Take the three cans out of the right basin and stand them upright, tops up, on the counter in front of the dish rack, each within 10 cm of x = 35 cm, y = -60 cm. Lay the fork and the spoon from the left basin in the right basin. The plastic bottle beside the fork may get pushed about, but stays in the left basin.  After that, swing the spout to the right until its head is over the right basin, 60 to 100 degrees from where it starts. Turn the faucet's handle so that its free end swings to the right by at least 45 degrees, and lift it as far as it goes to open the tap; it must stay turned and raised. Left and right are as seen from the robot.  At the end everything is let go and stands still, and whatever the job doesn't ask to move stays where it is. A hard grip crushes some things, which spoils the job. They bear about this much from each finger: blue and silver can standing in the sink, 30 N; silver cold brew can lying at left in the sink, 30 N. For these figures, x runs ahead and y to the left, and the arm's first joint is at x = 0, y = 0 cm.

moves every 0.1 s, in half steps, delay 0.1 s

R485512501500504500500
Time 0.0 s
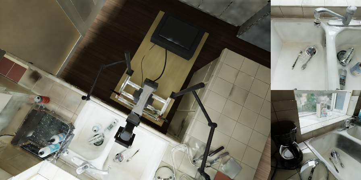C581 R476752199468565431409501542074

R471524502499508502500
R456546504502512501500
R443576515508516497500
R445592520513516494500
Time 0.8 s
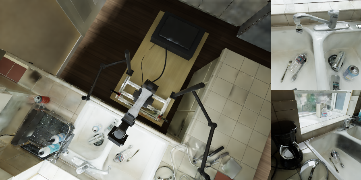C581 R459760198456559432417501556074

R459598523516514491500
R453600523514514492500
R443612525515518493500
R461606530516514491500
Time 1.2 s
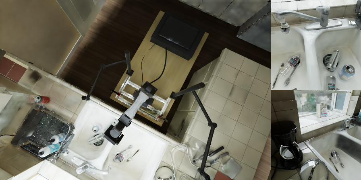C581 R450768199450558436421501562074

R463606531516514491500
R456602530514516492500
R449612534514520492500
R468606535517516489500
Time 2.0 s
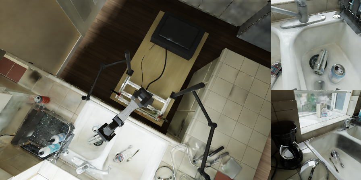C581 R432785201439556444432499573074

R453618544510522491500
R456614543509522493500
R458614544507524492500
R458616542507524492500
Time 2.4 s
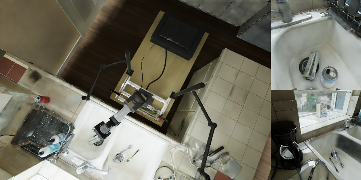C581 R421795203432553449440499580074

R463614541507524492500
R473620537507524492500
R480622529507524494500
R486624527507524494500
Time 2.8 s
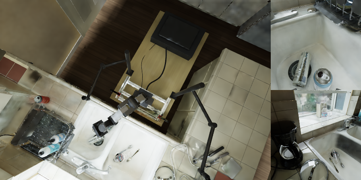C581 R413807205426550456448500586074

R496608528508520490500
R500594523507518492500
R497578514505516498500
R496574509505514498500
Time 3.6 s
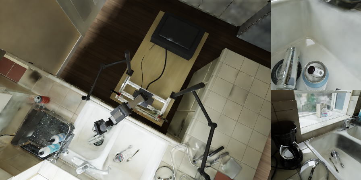C581 R409825208420550467461499592074

R507544503505506498500
R507548503503504497500
R509554505506504496500
R511554506507504494500
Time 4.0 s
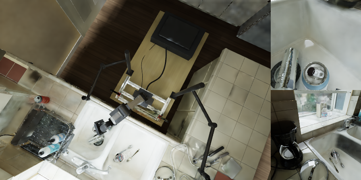C581 R407827207419549468463499593074

R511548506507504494500
R513538505504504495500
R513534505504502495500
R512534507506502496500
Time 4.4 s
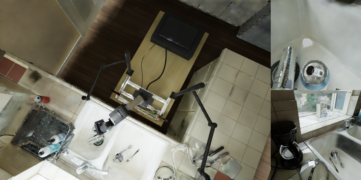C581 R407829207418549469464499593074

R514536508507502494500
R514536508507502494500
R514530508504500495500
R509518505
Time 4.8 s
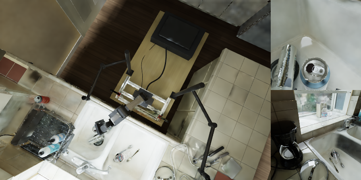C581 R408831207419550470464498593074

R505508504
R505504504
R505504504
R505504504
R505504504
R505506504
R505506504
R505506504
R503504503
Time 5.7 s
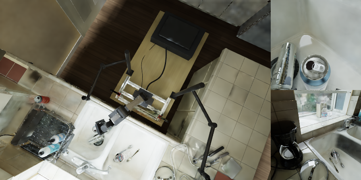C581 R408832207419551470464498593074

hold
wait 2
R488502493502500501500
R475502486503500503500
R460506481502500505500
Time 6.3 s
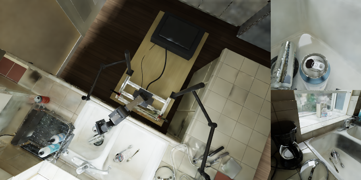C581 R409834207420552471464497593074

R451502477502500507500
R457496484502500507500
R461496489
R463498490
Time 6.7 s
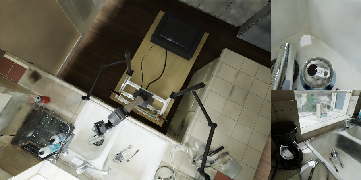C581 R405836204419550470464497593074

R461498489
R464498493
R465496495
R465496495
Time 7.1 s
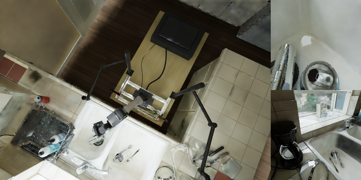C581 R402838203419550470464497593074

R466496494
R466494494
R472492496
R475490497
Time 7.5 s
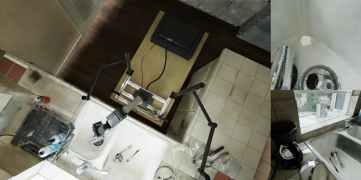C581 R400839202419550471464497593074

R480488497
R480488497
R482490497
R482488497
R484490498
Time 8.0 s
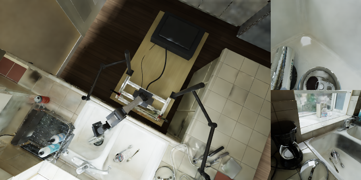C581 R398839202418550471464496593074

R489494500
R496498499
hold
R501500498500500500495
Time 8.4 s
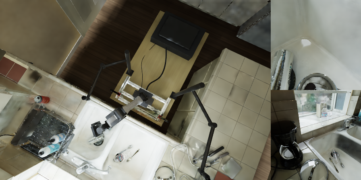C581 R397838202418549471464495593074

R501500498500500500495
R500500500500500500490
R501500498500500500490
R501500498500500500490
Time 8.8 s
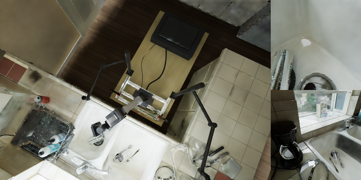C581 R397838202418549471464495593059

R500500500500500500493
R501500498500500500495
R501500498500500500495
R501500498500500500505
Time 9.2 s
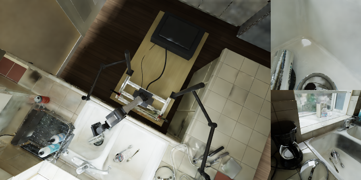C581 R397838202418549471464495593058

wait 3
R502482501
R500464500
R497426501
R496388500497502503500
R476346508493510508500
R473362505491510512500
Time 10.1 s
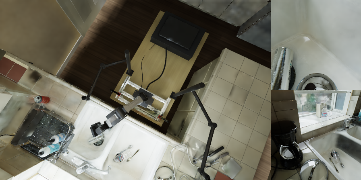C581 R398832203421555473464494593058

R459352517491520512500
R452352535495530507500
R443334549495540509500
R443344532488532519500
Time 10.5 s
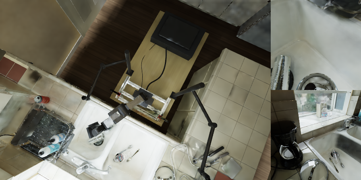C581 R395819207422560483471490595058

R442338534488534521500
R455348545493536512500
R451350561496542509500
R452366546492534516500
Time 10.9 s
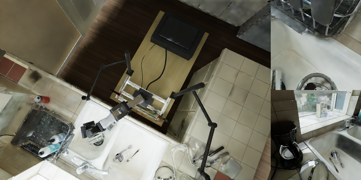C581 R389804213420560496485488598058

R448356551490534520500
R447362566494536517500
R437360581494540517500
R444382562492532521500
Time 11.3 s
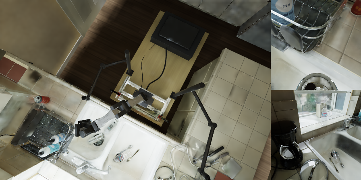C581 R382789221419559508500486599058

R449410562495530519500
R457440563499530513500
R456446560501530513500
R440458563502532518500
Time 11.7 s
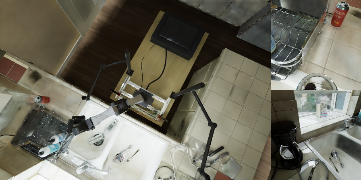C581 R373777229417552518514488598058

R435470569504532517500
R436480568504532517500
R435486565501528515500
R430486559498522516500
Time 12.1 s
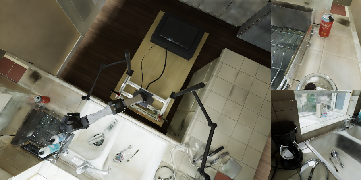C581 R362774237416545530528488595058

R429486557496518516500
R430490561494514515500
R431494564495512513500
R437498559494508511500
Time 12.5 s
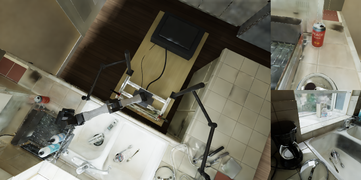C581 R351773244415540535535493593058

R444514558495504509500
R450526554493500506500
R454530547496498505500
R464520531496498505500
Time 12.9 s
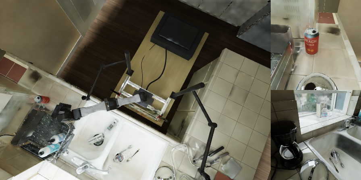C581 R341777255415538537539498592058

R476522519
R484518509
R487520506
R492534510
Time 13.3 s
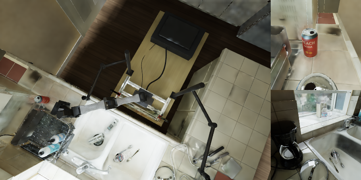C581 R338778257413535535538501592058

R498538512
R499536513
R499540513
R502544511
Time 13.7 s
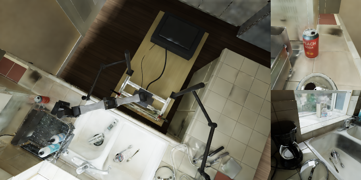C581 R337781257413535535538501593058

R503540510
R502532511
R500520511
R502514511
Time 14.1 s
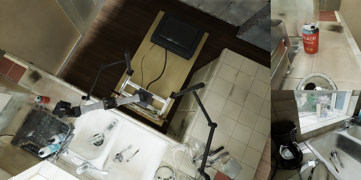C581 R337786257414536535538500593058

R502510511
R502510511
R502510511
R502510511
R503506510
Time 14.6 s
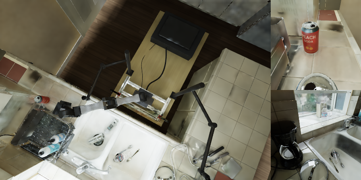C581 R337786258414536535538500593058

R502500507
R504500506
R505500504
R505500504501500498517
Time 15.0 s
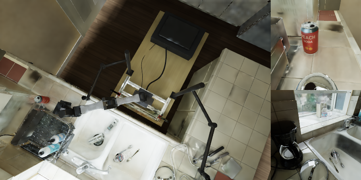C581 R337787258413536535538500593058

R503500503501500498517
R502498501500500500511
R495480496498500506500
R495480492498498506500
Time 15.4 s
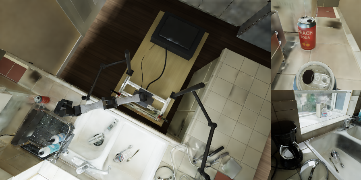C581 R338790260415539536538498592075

R495478492498498506500
R495480492498498506500
R496480494498500506500
R496480494498500506500
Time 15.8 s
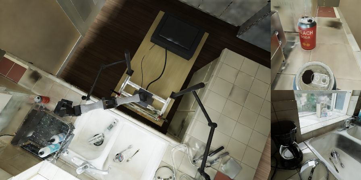C581 R338790259415538536538498592074

R497482497
R497482497
R497484497
R498484499
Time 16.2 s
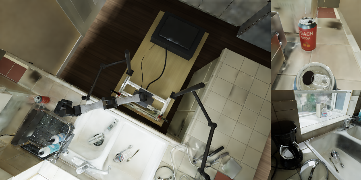C581 R338789259415538536538499593074

R497484501
R500490500
R500490500
R500494500
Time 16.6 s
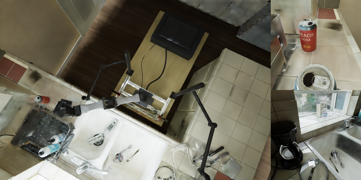C581 R337788259414537535538499593074

R500494500
R500494500
R500494500
R500494500
R500494500
R500496500
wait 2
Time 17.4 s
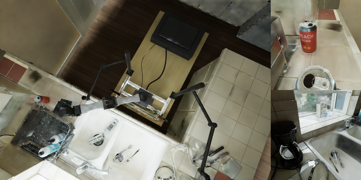C581 R337787259414537535538500592074

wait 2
R508500490
R516498480500498500500
R535484475
R551480466
R562482461501498498500
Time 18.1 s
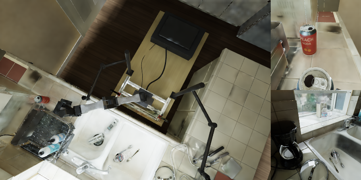C581 R340782258413535535538502592074

R564488462
R571506465501496492500
R575522466503494486500
R576548463504490478500
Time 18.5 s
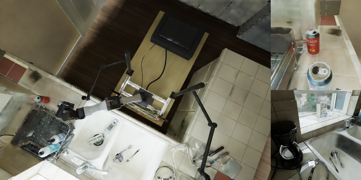C581 R351774252412535532535503594074

R575566454504484474500
R571576454502482471500
R569586447503480469500
R568588440501478468500
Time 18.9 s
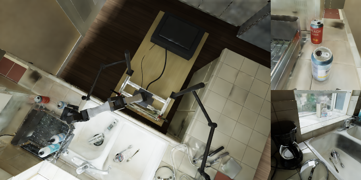C581 R361777246414542527529499596074

R568588434501476468500
R556574444500480472500
R554574443499480474500
R554576442500480477500
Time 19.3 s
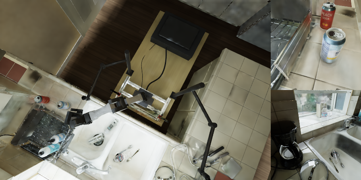C581 R368784237417552519520496598074

R561586435502478473500
R557580445501480475500
R554584443501480475500
R555594446501480475500
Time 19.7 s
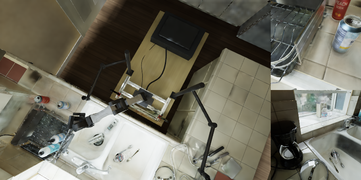C581 R374788228419558511510496599074

R558604443502478473500
R555604452504480474500
R555614450504480474500
R558626449506478472500
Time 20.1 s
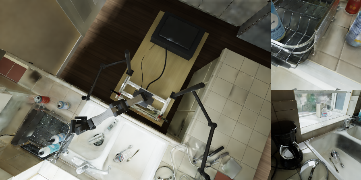C581 R379791219421561503501498600074

R564642445508476469500
R554634459509482471500
R545626478508486473500
R545630477507486475500
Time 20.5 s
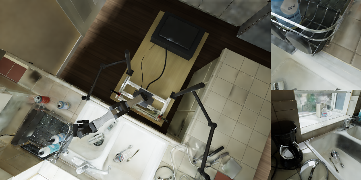C581 R384797211424565495493499600074

R554638465508482473500
R552636471510484474500
R562646460511480472500
R552630475509484476500
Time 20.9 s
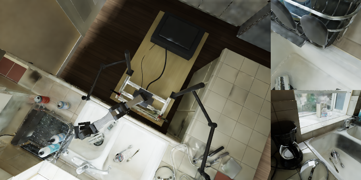C581 R387802206427568490487500599074

R554634469509482476500
R559642463510480474500
R556634472512482475500
R558638464509480476500
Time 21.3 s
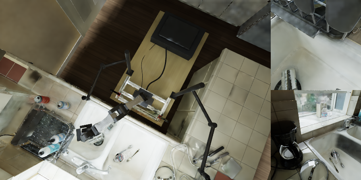C581 R391809200431571485480501598074

R559632458509478478500
R561638453507476477500
R566644450509474476500
R555628461508478479500
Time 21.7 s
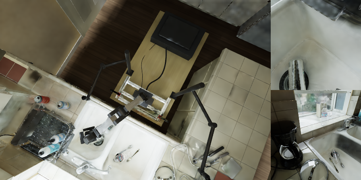C581 R397819192437575480472503596074

R548614465506478483500
R539600470506480485500
R538598474506482485500
R540600479508484486500
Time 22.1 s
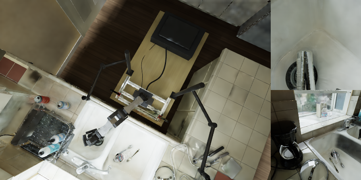C581 R400825186441577474466505594074

R541598483508484486500
R536592490509486488500
R532586495509488488500
R531584497509490488500
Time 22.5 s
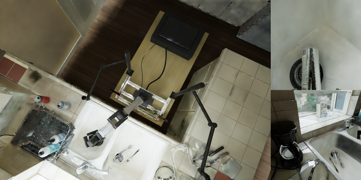C581 R402829183444578472462506592074

R532586495509490488500
R534590496509488488500
R536592496509488488500
R534588500509490488500
